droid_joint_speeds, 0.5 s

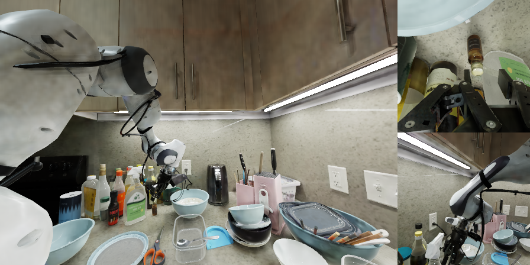R joints 22 25 4 -111 38 137 -102, 541 349 100, -10 45 -89, -98 -17 2, 41. Camera 55 -248 403, 85 52 8, 53 -85 -3

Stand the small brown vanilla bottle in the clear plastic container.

[0.00, 0.06, 0.02, 0.03, 0.01, 0.04, 0.00, 0.54]
